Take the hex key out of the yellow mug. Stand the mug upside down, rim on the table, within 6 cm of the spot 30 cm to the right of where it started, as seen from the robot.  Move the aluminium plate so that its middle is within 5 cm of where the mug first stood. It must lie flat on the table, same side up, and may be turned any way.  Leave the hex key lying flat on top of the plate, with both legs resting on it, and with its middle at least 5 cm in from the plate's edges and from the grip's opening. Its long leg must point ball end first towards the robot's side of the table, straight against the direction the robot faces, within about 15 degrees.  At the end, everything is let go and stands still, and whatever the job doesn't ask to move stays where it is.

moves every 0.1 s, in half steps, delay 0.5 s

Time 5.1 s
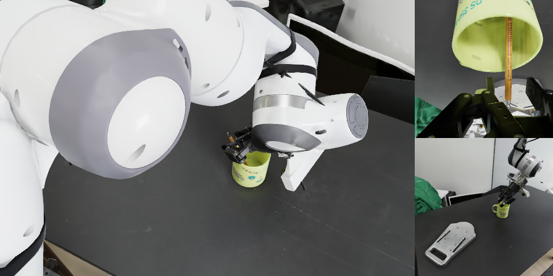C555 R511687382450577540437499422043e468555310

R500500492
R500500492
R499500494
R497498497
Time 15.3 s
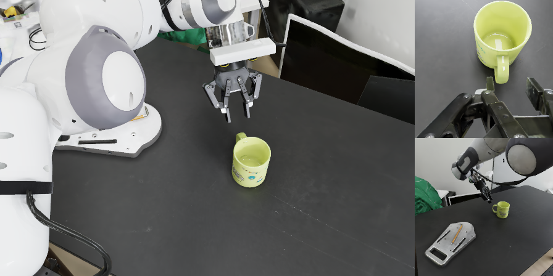C555 R517688399516582445404500472043e452592338

hold
hold
hold
hold
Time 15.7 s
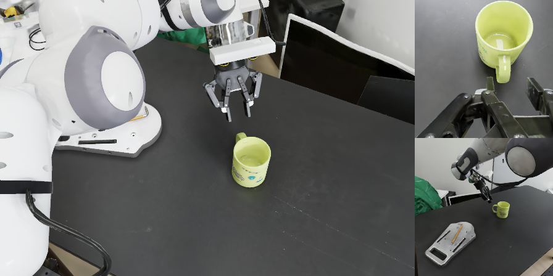C555 R517688399517582445404501472043e452592338

hold
R503516485500498502500
R506532474
R510556458
R514574447502496501500
R509568453
R502554458
R497536470
R495524479
R495512487
R494504491
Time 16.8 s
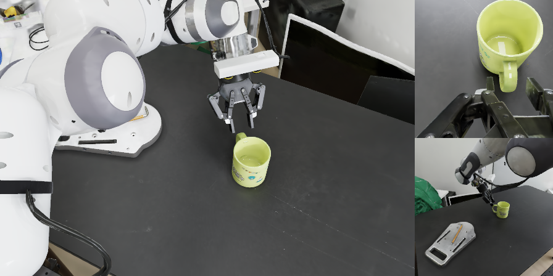C555 R520697393516581444404500472043e452592338

R493500496
R493500496
R493500498
R493502496
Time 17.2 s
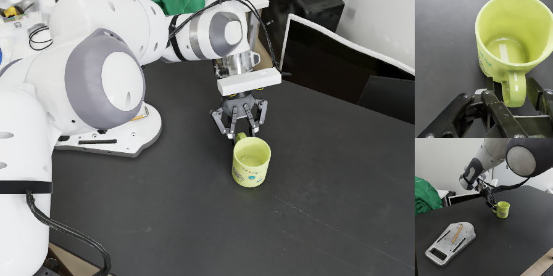C555 R521702390516581444404500472043e452592338

R495500495
R497498495
R501498496
R503498497
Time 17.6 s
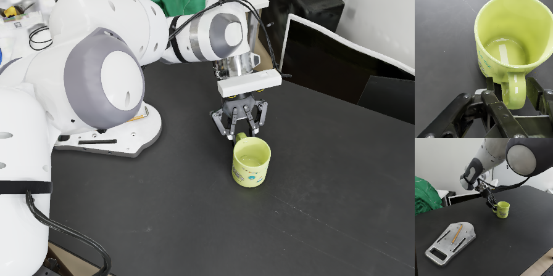C555 R521702390516582445404500472043e452592338

R504500499
hold
hold
hold
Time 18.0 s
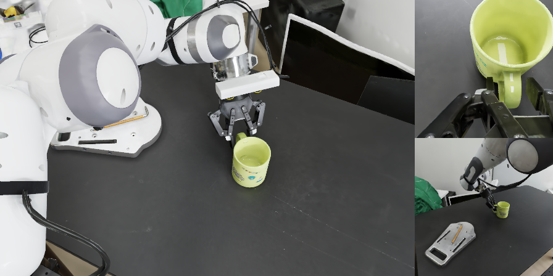C555 R519702389516582446404500470043e451590337

hold
hold
hold
hold
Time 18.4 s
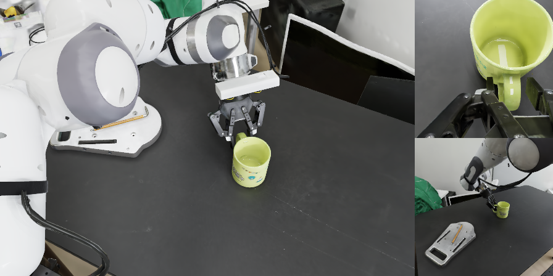C555 R520702389517582446405500470043e451589337

R502500501500500500460
R502500501500500500460
R502500501500500500460
R502500501500500500469
R502498501500500500479
R502498501500500500483
R502478501500500500483
R502460500502500500483
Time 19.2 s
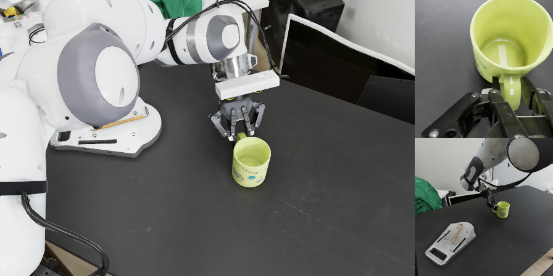C555 R520702389517582446405500470021e451589337

R515436492518494506490
R524414482532490513490
R536406460550486521490
R537404440560486529490
R533416424568484535490
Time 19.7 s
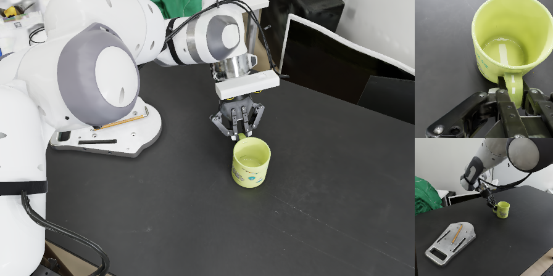C555 R520702389517582446405500470017e451587336

R525428418572484540490
R519442419572482542490
R521448425573482540490
R529454431573482540490
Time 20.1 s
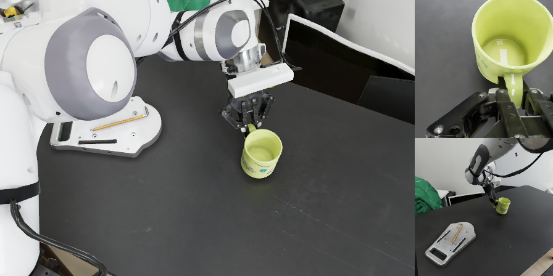C555 R528692391517592465407503462017e454575329

R536458438573482538490
R545468442571482538490
R550476445570482541490
R554486450568482543490
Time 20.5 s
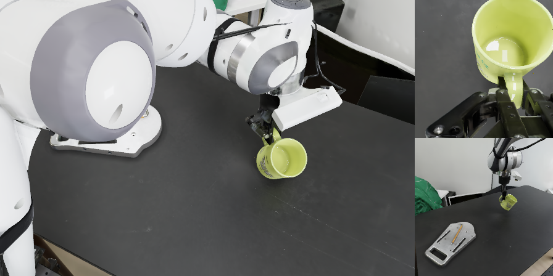C555 R537685381498600500411498454017e463557313

R565494462569482545490
R570510477563482540490
R573528486558484537490
R554542503543490526490
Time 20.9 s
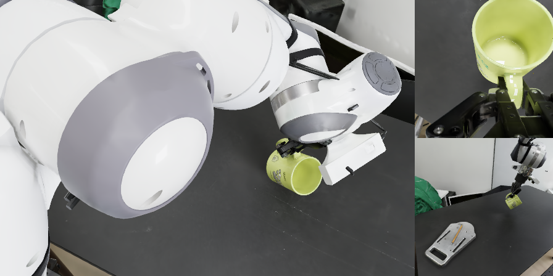C555 R544682369476592532416498445017e477553300

R538548520529494518490
R522540530517496510490
R510526535512496507490
R508514531509498504490
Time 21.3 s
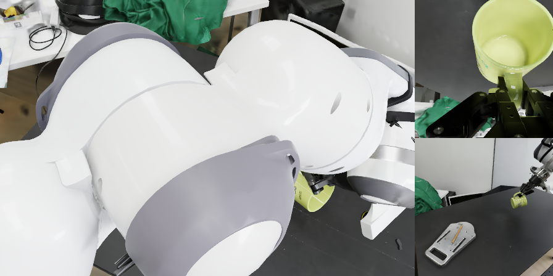C555 R552681358455571554422498438017e491559292

R508510525509500504490
R508504517509502504490
R508500515507502504490
R505500513507502504490
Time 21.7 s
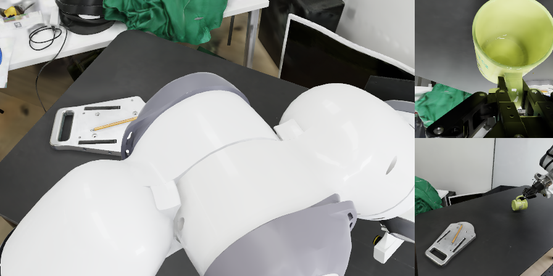C555 R556690358449563559424499435017e501570291

R505500513507502504490
R505500513507502504490
R505500513507502504490
R504500509507502502490
